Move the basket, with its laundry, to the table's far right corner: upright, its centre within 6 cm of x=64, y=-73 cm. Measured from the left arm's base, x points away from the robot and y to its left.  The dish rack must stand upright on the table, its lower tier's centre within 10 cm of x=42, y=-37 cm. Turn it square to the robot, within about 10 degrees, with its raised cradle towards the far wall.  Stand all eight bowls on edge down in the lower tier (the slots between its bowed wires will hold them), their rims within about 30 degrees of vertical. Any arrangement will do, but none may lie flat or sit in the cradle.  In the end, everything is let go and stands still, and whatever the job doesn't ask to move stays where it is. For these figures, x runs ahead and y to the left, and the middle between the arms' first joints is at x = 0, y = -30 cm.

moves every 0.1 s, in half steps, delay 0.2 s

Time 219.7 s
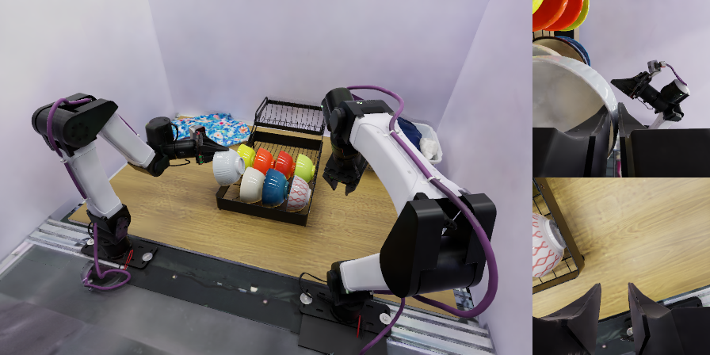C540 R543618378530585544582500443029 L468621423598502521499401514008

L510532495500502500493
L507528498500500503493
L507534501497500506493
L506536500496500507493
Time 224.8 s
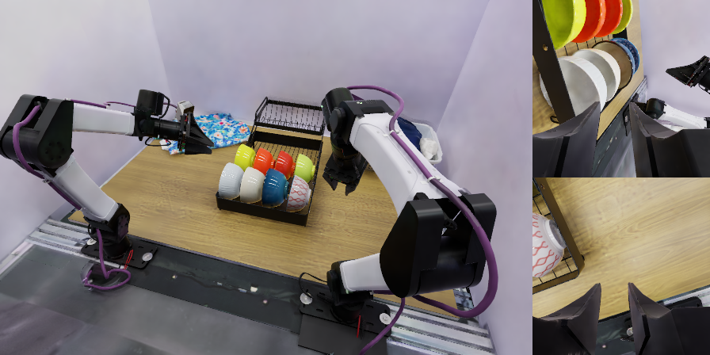C540 R543618378530585544582500443029 L455619427593532519536410475031

L464490498554518524500
L463490499554518524500
L463490502554516524500
L463488505555516525500
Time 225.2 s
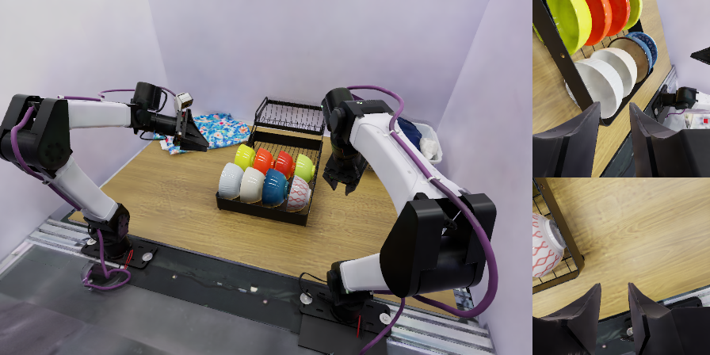C540 R543618378530585544582500443029 L452619428591537518541423451031

L462490506554514527500
L462488506554514527500
L462488506554514527500
L459488507554514527500
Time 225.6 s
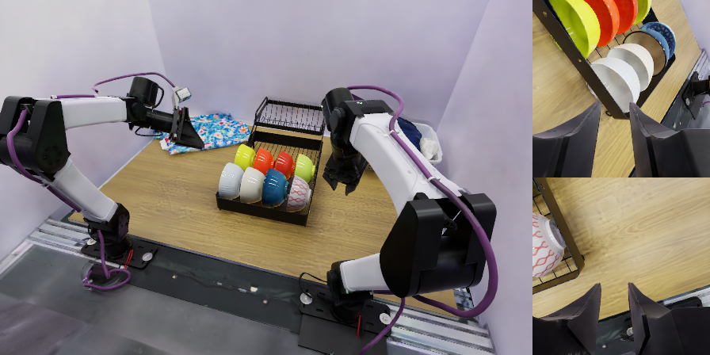C540 R543618378530585544582500443029 L448618428589540520542441431031

L459488507555514528500
L466490505541510520500
L469490505538510520500
L469490505537510519500
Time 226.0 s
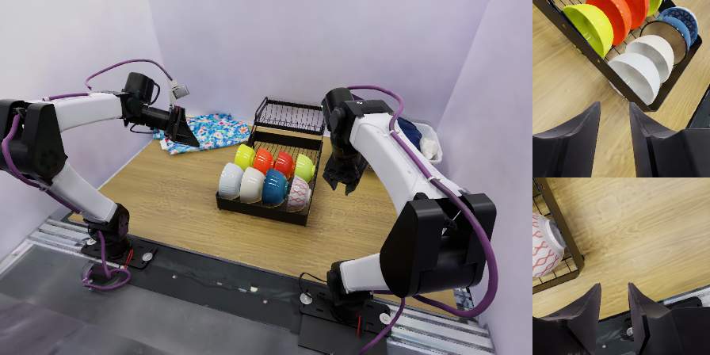C540 R543618378530585544582500443029 L445617429587544523540463416031

L471488506535508518500
L469486505537508519500
L470484503539508519500
L473486503532506518500
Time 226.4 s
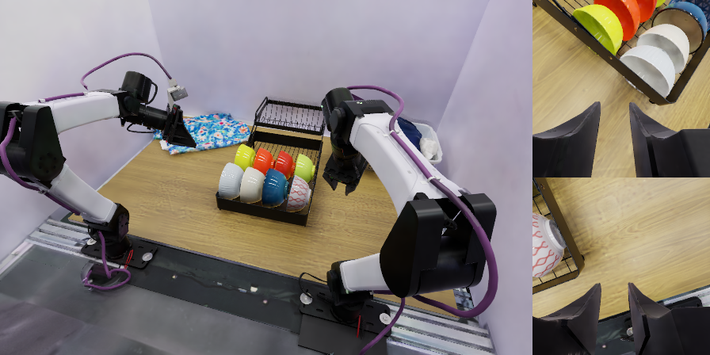C540 R543618378530585544582500443029 L442617430586545525537479410031

L475486501526504515500
L477492501516502512500
L482494500509500508500
L484492499506498505500
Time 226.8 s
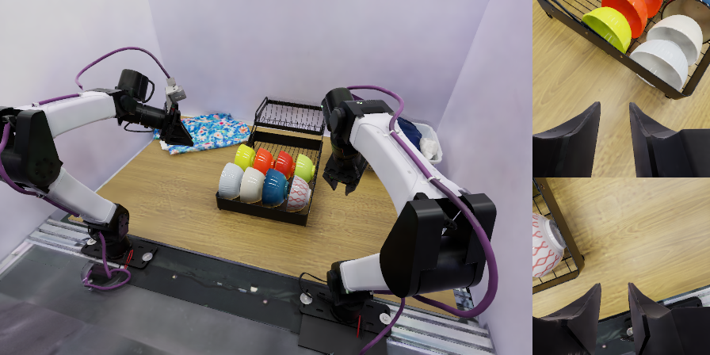C540 R543618378530585544582500443029 L440616431584546528534495406031

L486492498503498505500
L486492498503498505500
L489492498
L491492498
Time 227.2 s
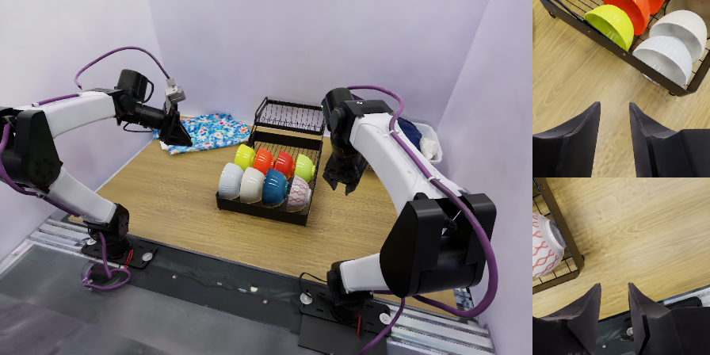C540 R543618378530585544582500443029 L439616431584547528534497406031

L497496497
hold
hold
hold
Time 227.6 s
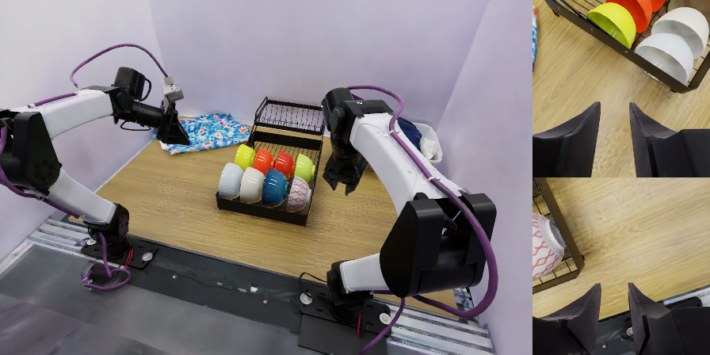C540 R543618378530585544582500443029 L438615431583548530534499406031

hold
hold
hold
hold
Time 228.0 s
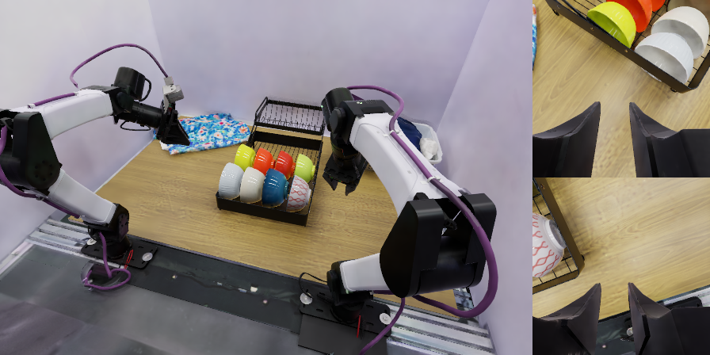C540 R543618378530585544582500443029 L438615431582548530534499406031

hold
hold
hold
hold
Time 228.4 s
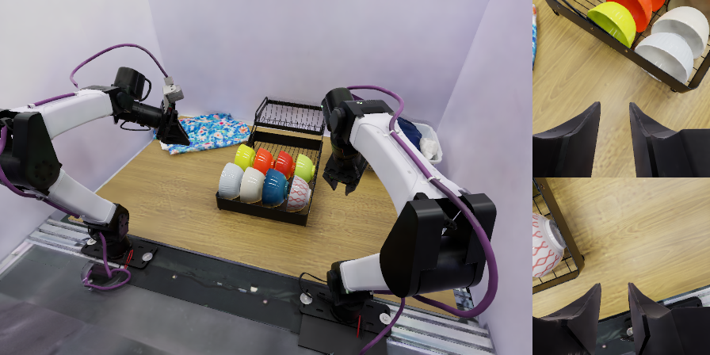C540 R543618378530585544582500443029 L438615431582548530534499406031

hold
hold
